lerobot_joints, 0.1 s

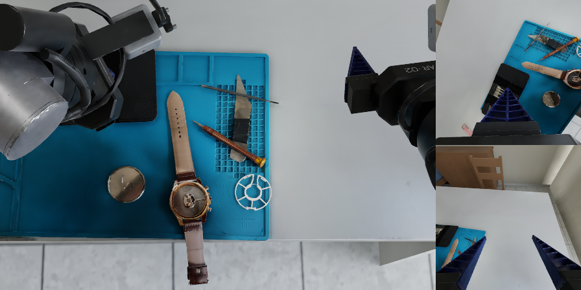R joints -11 -7 -7 -139 -14 88 -93, 438 -221 176, 80 12 -58, 14 -99 0, 103. L joints -37 32 -23 -108 39 89 109, 439 109 84, 37 -27 -89, -86 -47 -21, 0. Camera 152 -2 855, 25 -2 -97, -1 -100 2
{"right_j1.pos": -11.1, "right_j2.pos": -6.7, "right_j3.pos": -7.4, "right_j4.pos": -138.5, "right_j5.pos": -14.2, "right_j6.pos": 87.9, "right_j7.pos": -92.9, "right_grip.pos": 100, "left_j1.pos": -37.3, "left_j2.pos": 32.5, "left_j3.pos": -23.4, "left_j4.pos": -107.9, "left_j5.pos": 38.7, "left_j6.pos": 89.1, "left_j7.pos": 109.2, "left_grip.pos": 0}

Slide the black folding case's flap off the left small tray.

{"right_j1.pos": -11.1, "right_j2.pos": -6.7, "right_j3.pos": -7.4, "right_j4.pos": -138.5, "right_j5.pos": -14.2, "right_j6.pos": 87.9, "right_j7.pos": -92.9, "right_grip.pos": 100, "left_j1.pos": -45.7, "left_j2.pos": 29.4, "left_j3.pos": -27.7, "left_j4.pos": -97.7, "left_j5.pos": 41.0, "left_j6.pos": 92.9, "left_j7.pos": 114.0, "left_grip.pos": 0}
